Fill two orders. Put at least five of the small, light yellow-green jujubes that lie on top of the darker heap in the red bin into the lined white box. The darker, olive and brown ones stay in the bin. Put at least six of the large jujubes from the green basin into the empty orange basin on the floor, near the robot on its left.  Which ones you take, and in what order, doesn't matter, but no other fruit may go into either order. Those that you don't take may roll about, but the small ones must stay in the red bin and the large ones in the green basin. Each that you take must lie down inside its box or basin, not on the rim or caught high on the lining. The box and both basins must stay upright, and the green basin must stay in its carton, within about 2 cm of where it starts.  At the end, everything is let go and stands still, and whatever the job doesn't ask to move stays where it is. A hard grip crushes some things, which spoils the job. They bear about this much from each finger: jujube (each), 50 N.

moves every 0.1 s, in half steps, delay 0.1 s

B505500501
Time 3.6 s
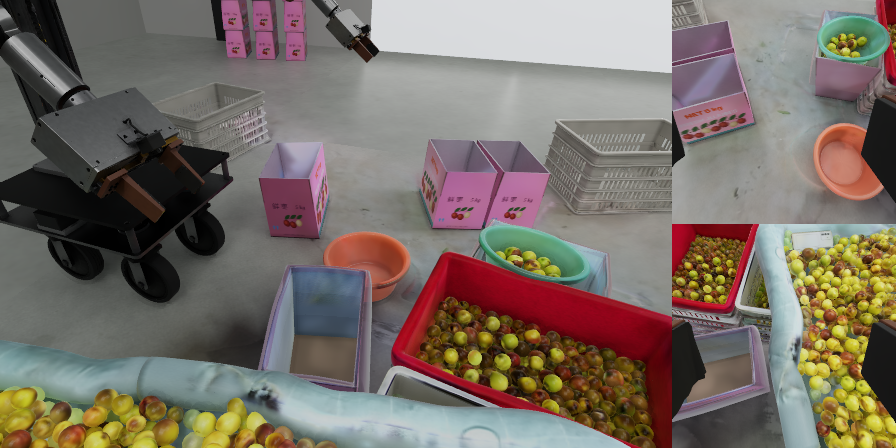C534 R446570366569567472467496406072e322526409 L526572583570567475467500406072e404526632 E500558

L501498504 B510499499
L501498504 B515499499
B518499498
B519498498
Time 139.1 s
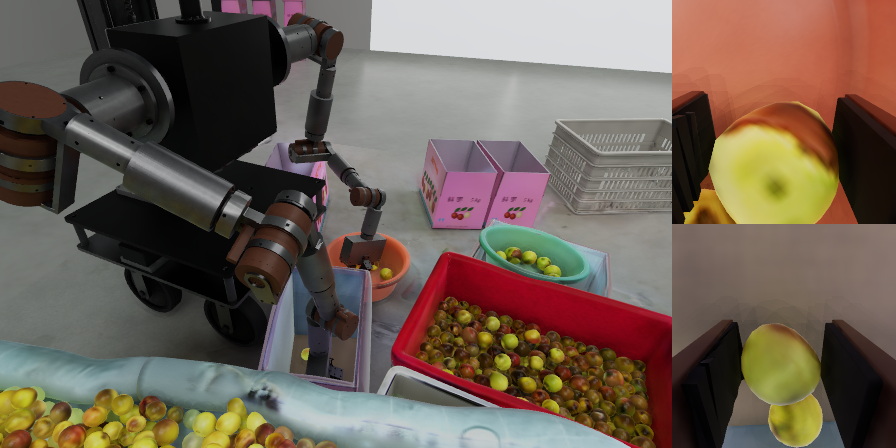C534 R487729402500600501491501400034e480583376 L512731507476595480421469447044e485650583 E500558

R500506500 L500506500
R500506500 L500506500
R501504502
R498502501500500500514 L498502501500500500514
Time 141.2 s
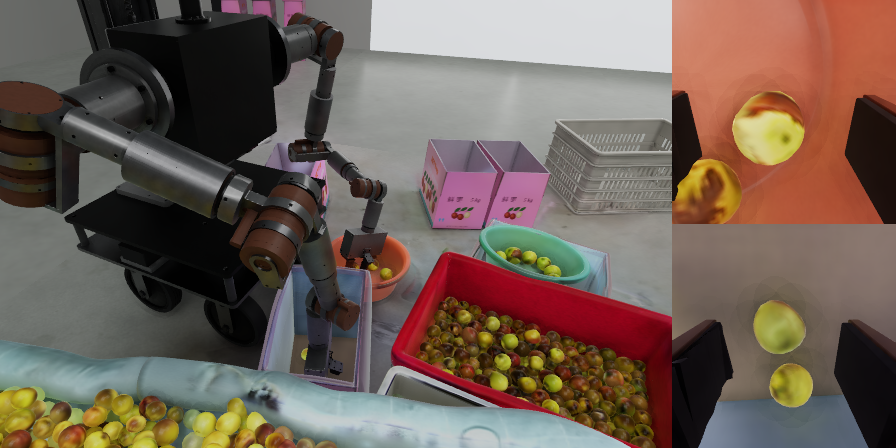C534 R487721402499600500491500400047e482575376 L513723506477595480421469447058e484650584 E500558

R503472501 L502474499
R502474499 L502474499
R502472499 L502474499
R502472499 L502474499
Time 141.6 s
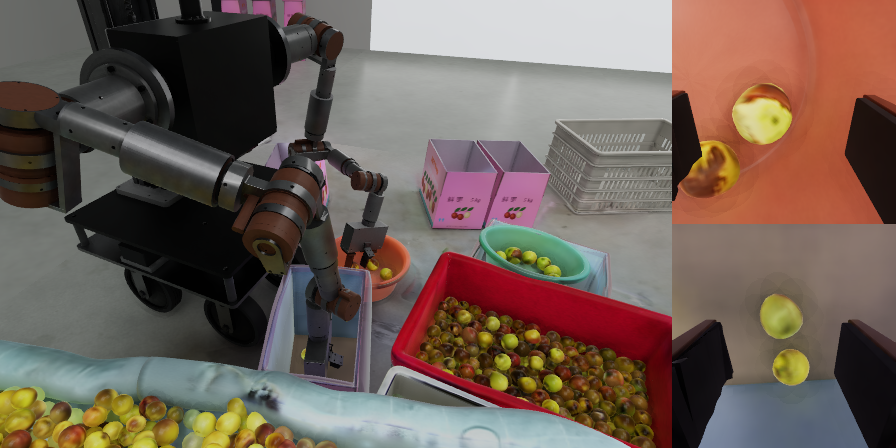C534 R487715402499600501491500400047e483569376 L513717507476595480421469447058e485650584 E500558

R502474499 L505474497
R502474499 L509476496
R502472499 L510476498
R502472499 L510474498
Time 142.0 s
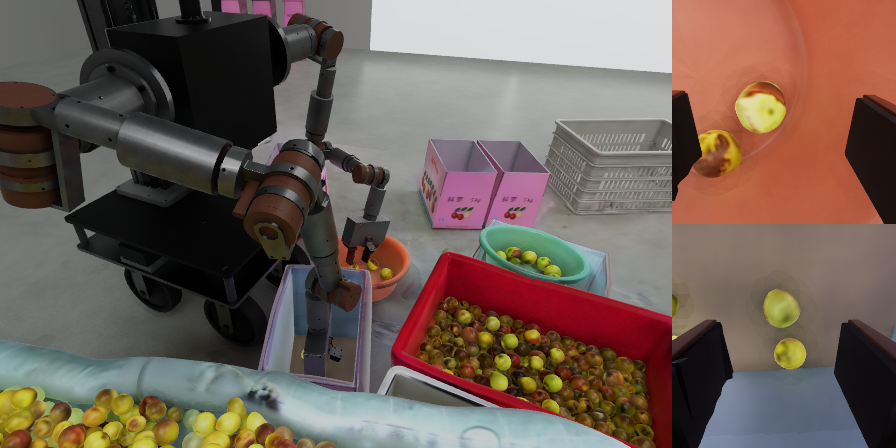C534 R487709402499600501491500400047e484563376 L514711506476595480421469447058e486650583 E500558

R502472499 L509474496
R502474499 L509476496
R503474501 L512478497
R503472501 L516478497501498497500
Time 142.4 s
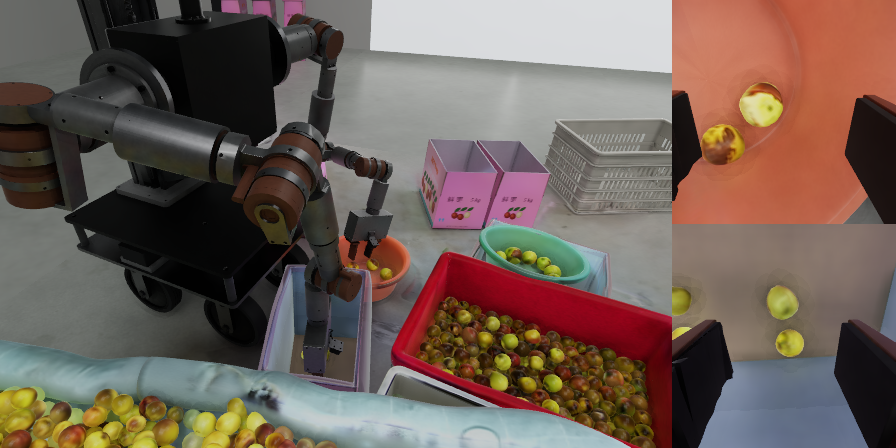C534 R487704402500600501492500400047e484557376 L516706506476595480421469447058e488650581 E500558

R502472499 L518478496
R502474499 L517480494501498497500
R502474499 L518480496500496496500
R504472498 L516480497
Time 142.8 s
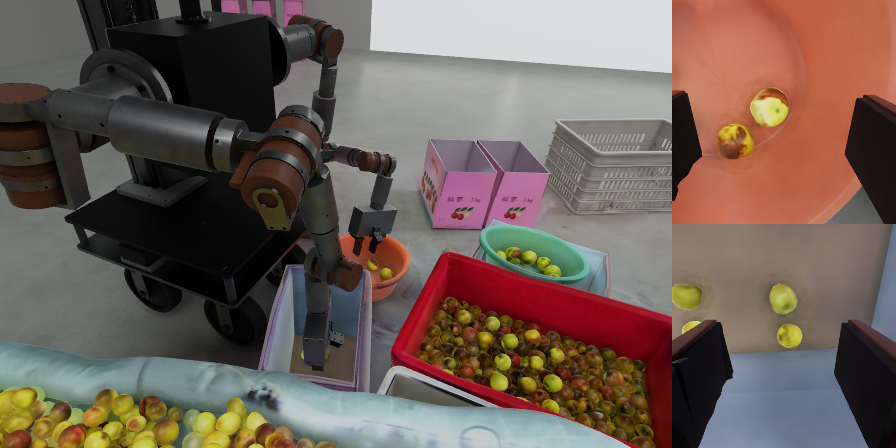C534 R487698402500600501492501400047e484551376 L520701505479596481421471445058e490650579 E500558

R505472497 L518482496501498497500
R504474500 L522484494503496496500
R504474500 L523484493500496496500
R506474499 L523484493500496496500
